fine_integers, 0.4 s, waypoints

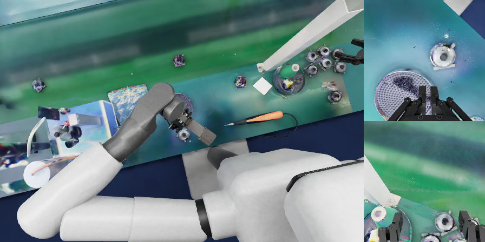R 361 -433 199, 74 32 -59, 38 -93 -3, 72. L 237 183 128, -19 -16 -97, -63 77 0, 6. Camera 209 202 835, 6 -2 -100, -23 -97 0
36100,-43297,19941,-25872,-4865,-13136,7240,23718,18289,12763,9724,-27315,1297,588

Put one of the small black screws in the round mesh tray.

36100,-43297,19941,-25872,-4865,-13136,7240,15031,17286,2501,8553,-26314,1611,525
